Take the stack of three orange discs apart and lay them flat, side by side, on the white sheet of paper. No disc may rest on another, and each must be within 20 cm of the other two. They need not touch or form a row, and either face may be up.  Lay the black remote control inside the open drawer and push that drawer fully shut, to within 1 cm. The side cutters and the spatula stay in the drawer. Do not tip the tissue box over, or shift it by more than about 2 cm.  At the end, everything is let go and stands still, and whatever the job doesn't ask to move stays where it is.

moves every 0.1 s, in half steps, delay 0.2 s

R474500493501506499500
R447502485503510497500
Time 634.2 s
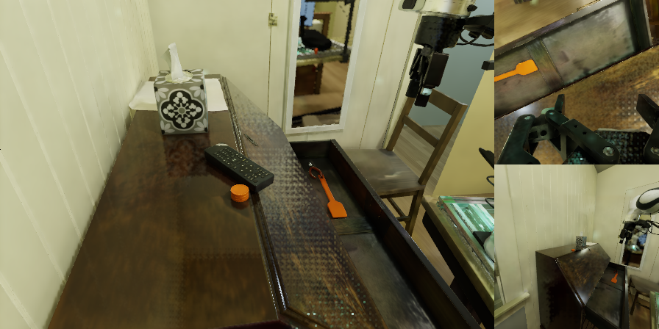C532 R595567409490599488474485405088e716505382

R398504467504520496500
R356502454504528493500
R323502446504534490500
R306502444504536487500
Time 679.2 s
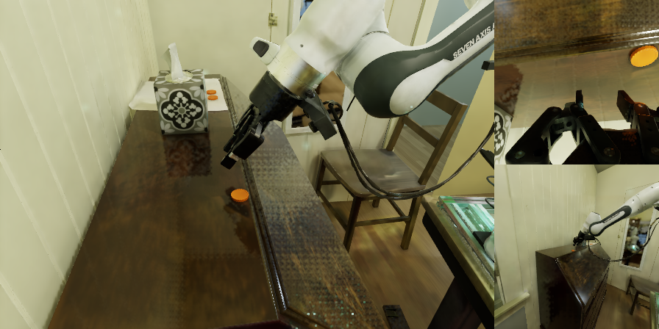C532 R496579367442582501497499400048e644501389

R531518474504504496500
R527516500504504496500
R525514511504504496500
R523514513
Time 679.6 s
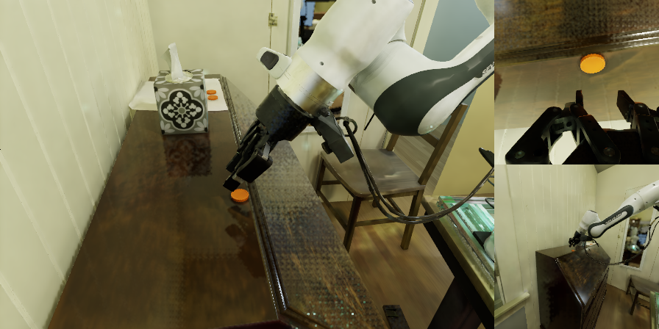C532 R497580360442582501496499400048e644501387

R523514510
R523514507
R523512504
R521508503
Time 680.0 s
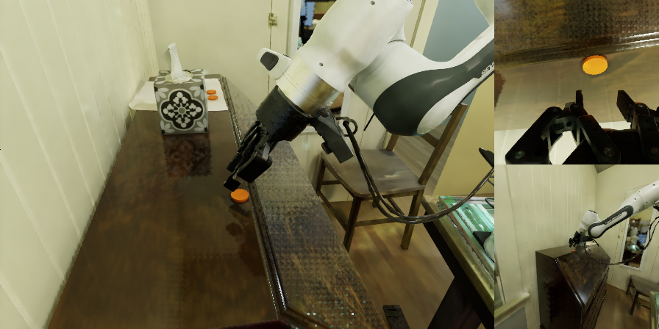C532 R497581360443582502496500400048e645501387

R519506503
R513502504
R509498502
hold
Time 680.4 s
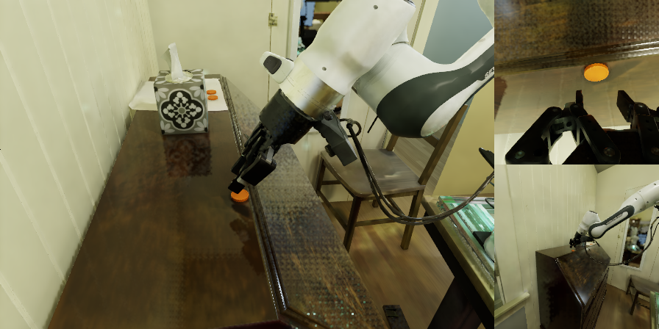C532 R500582361444583503495501400048e646500386

hold
hold
R496502502
R496502499
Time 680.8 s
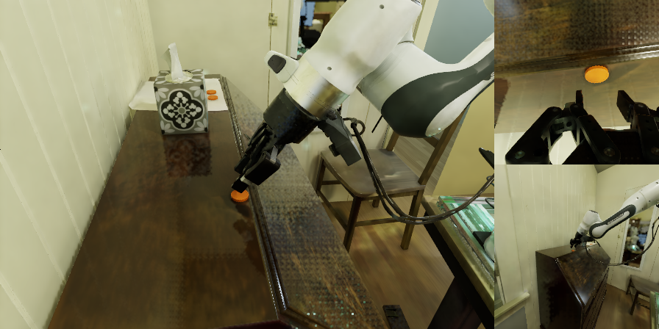C532 R500581361444583504495501400048e647500386

R496502496
R497502495
R497502495
R497502495
R496502496
R497502497
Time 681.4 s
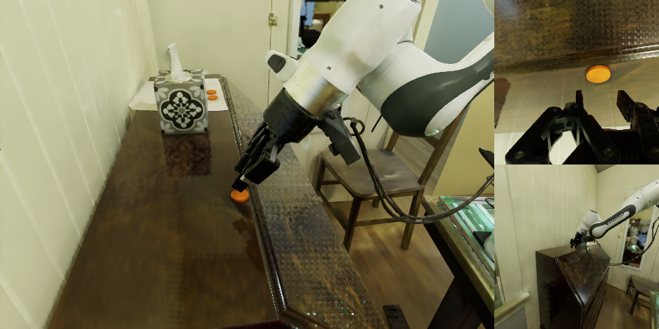C532 R500581361444583504495501400048e647500386

R496502499
R496502499
R496500499
R496500496
R496498496
R497498497
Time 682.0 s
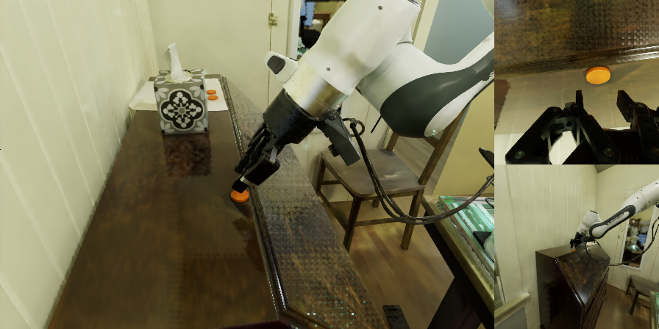C532 R500582361444583504495501400048e646500386

R496498499
R497498500
hold
R497514500
R499532501
R500544500
R501550499
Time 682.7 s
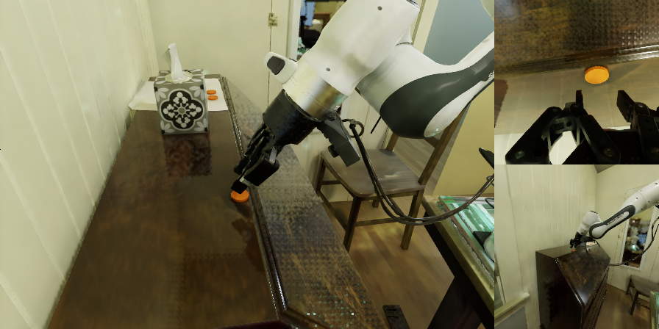C532 R500583361444583503495500400048e645500387

R504538501
R506524503
R506510503
R507504504
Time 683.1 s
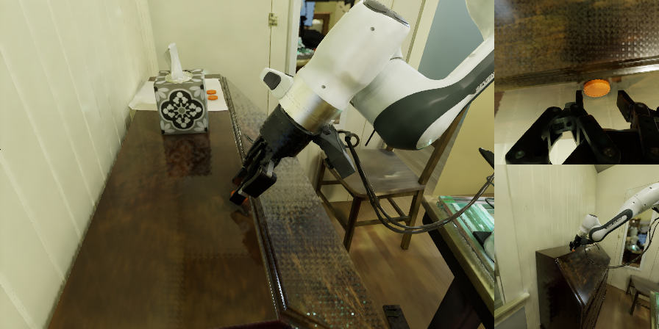C532 R499589360444583502496499400048e643501388

R507502504503502503494
R507502504503502503494
R509502505503502503494
R507500507
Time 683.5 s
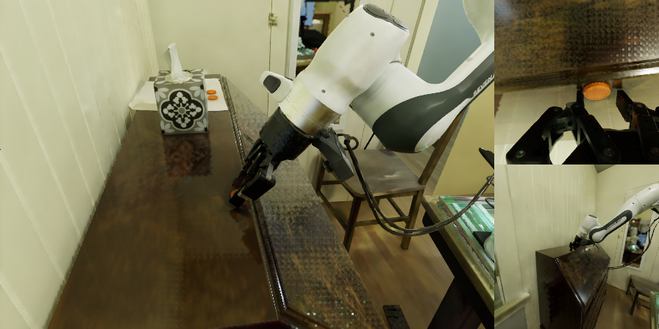C532 R499589360443582503495500400041e642501388

R507498507
R507498504
R506498503501500499460
R501498501501500499460
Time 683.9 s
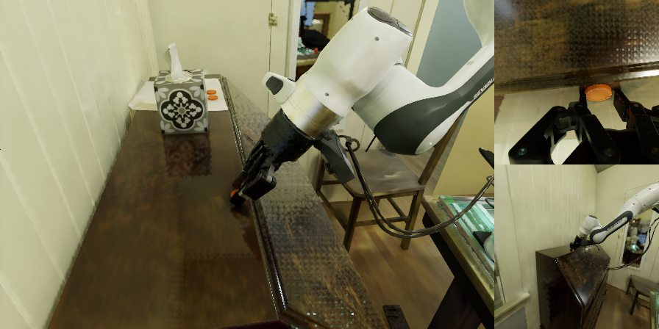C532 R500589361443582503495500400040e643501388

R501500501500500500464
R499500501500500500470
R499500501499500499470
R499500501499500499470
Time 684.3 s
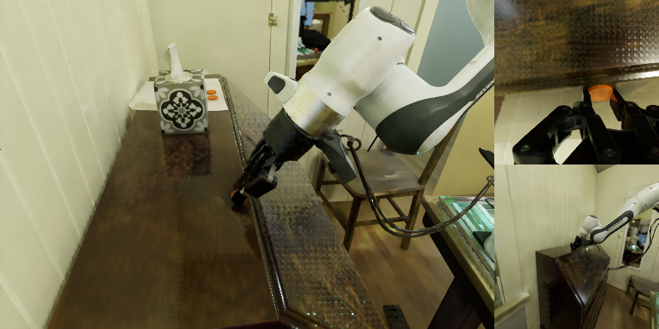C532 R500589361443582504494501400031e644501387

R500484500
R500466500
R500454500
R499448501
R499462499
R497476497
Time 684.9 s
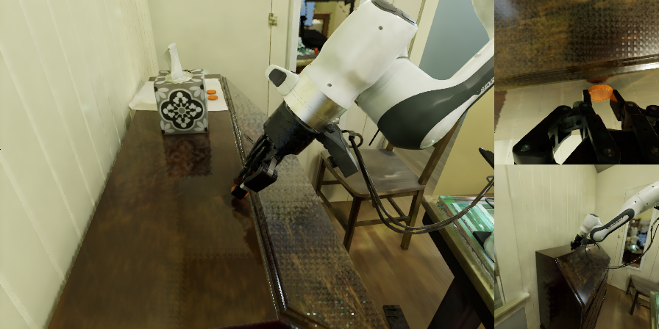C532 R500585361442582503493499400031e645500386

R497490497
R494498497
R494498497
R494498497
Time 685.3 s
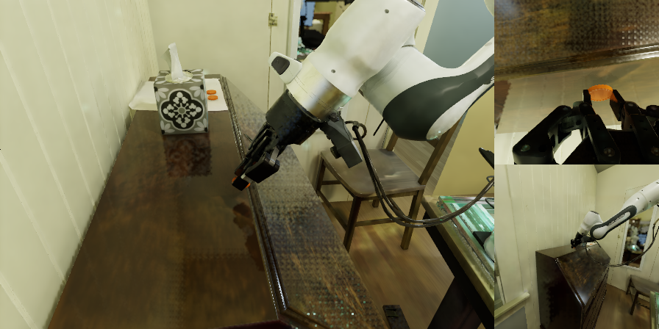C532 R501582361442582504493500400031e647499386

R493498496
R491498498
R491500498
R494504497
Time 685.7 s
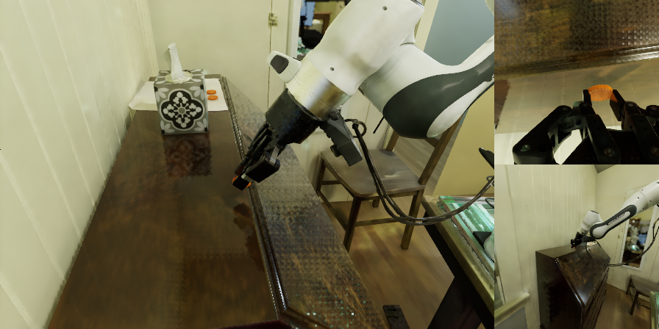C532 R501581361443582504494501400031e647499386

R494504497
R496504499
hold
hold
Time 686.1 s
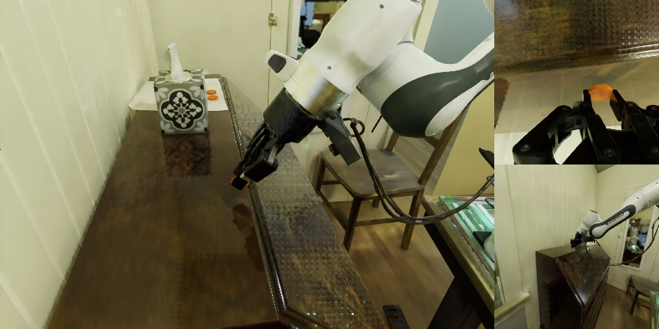C532 R500582361444582503495500400031e647500386

hold
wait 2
R500500521
R498498544
R492498590
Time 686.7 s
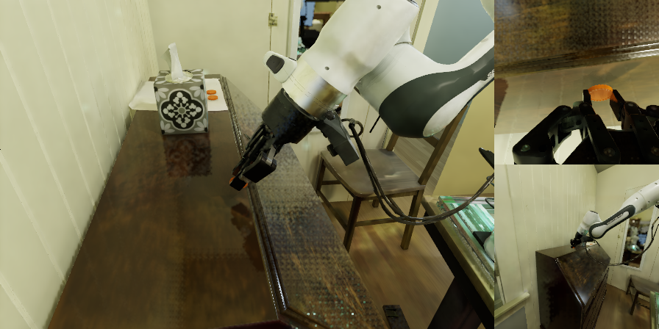C532 R500582362444583503495500400031e646500387

R489496627
R486496654
R482494667
R482494667
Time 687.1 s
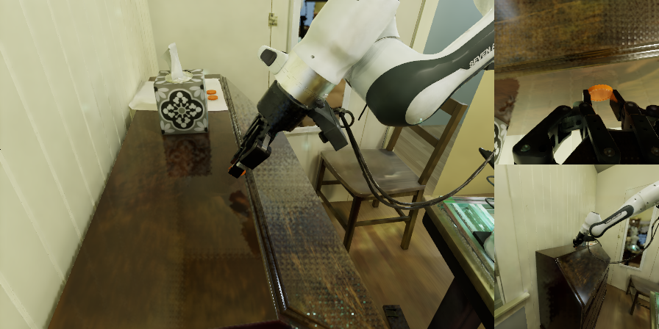C532 R498582377445583503495500400031e646500389

R479496664
R476496661
R473496661
R471498664
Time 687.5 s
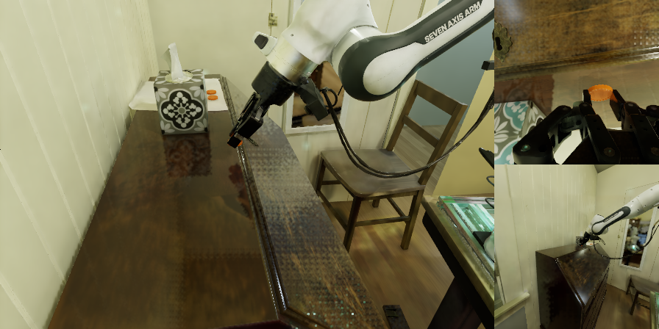C532 R497581403445583503494500400031e645501394

R471498664
R471500664
R469498666
R462500665
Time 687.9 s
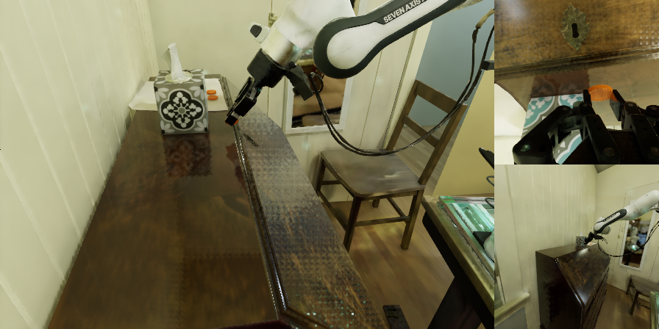C532 R494581429444582504494501400031e642504402

R457500665
R436504658
R419506650
R415520622
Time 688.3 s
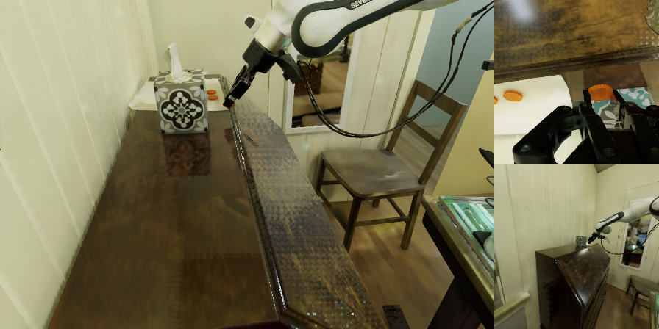C532 R491580454444583504494501400031e636510412

R416534597
R437544559
R454548531
R471532512506500500490
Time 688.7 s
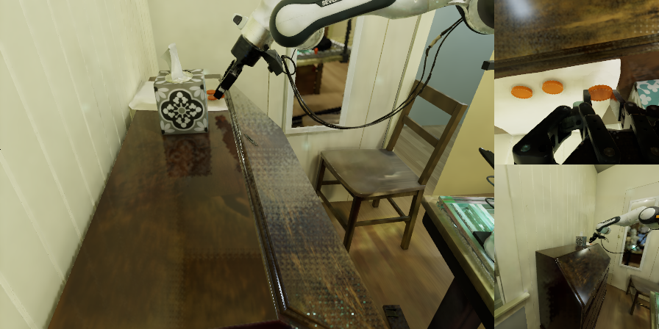C532 R482583470443582501495498400031e628520421

R482514508507500498490
R489500509508500500490
R492496512508502500490
R495500512508502500517
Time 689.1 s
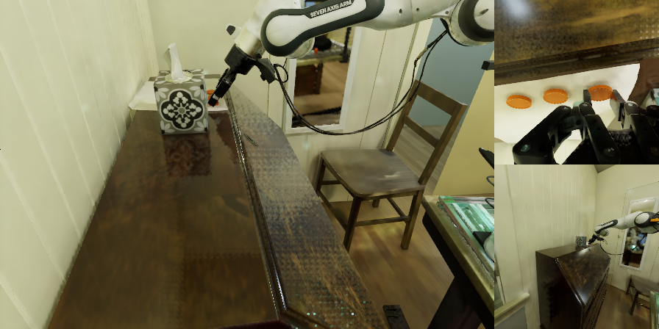C532 R479587470443582500496497400031e624524423

R495502512507502498517
R495502509506502500517
R495502506503502500509
R520480505
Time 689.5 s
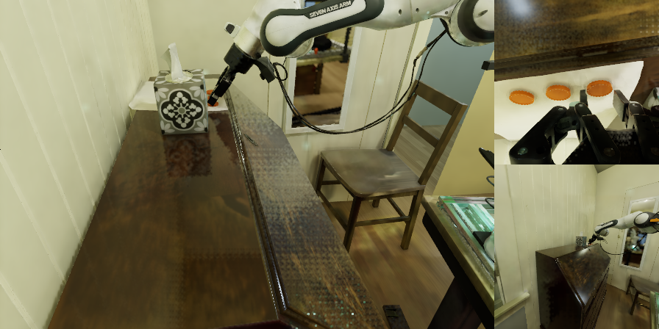C532 R479587471443582502496500400047e624525423

R544458505
R581426511500504500526
R617404513499502499526
R625408504497500497538
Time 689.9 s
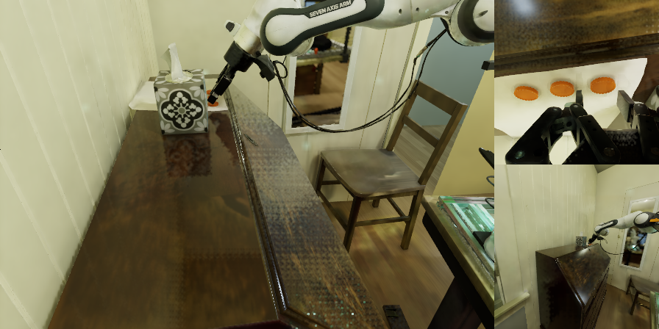C532 R480584474443582504495502400050e626522422

R623424492497498495528
R594460479497496495518
R564492471497496495508
R541512469496496496500
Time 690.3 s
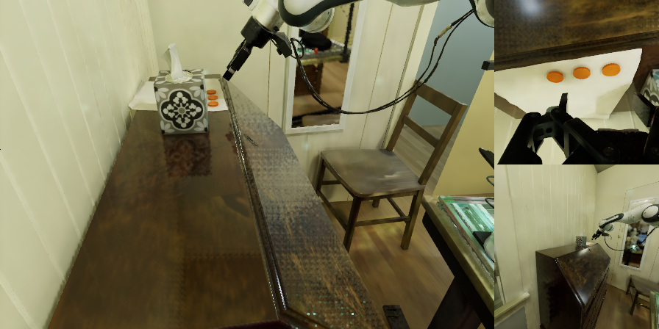C532 R493568479442581506493502400089e635514419

R530518470496496496500
R524514476497496497500
R523508480
R522504485
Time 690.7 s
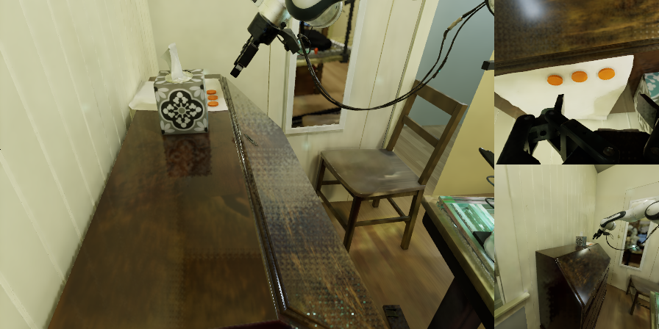C532 R495569477443582505494502400089e638511418

R518502489
R511504494
R504504496
hold
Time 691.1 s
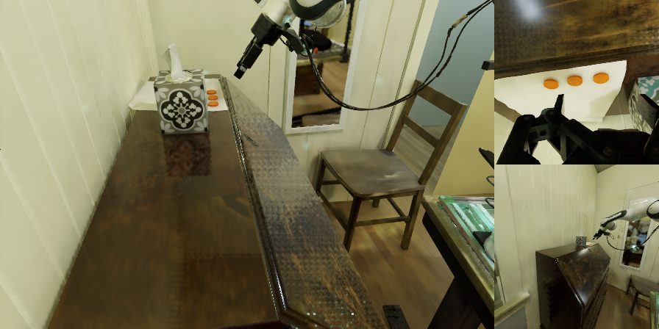C532 R498570475444582504495501400089e639510416

R496502502
R495500503
R495498503
R495498503
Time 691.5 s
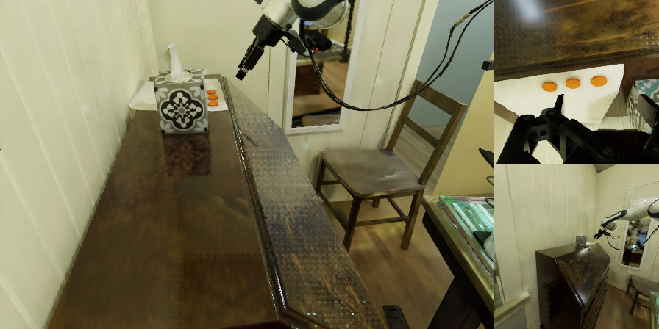C532 R498570474444583504495501400089e640509416

R495500503
R495500503
R495500503
R496500502
R496500502
R496500502
R496500502
R496500502
R496500502
R496500502
R496500502
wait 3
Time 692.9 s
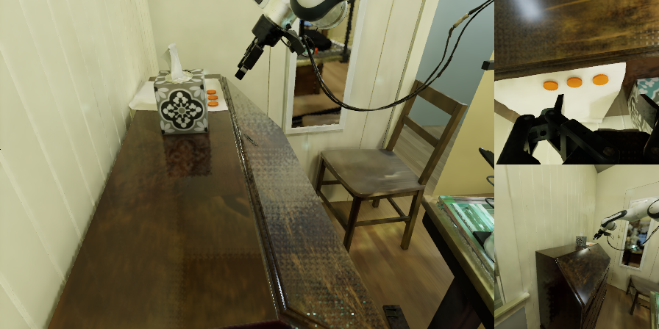C532 R498570475443582504495501400089e640510416

done
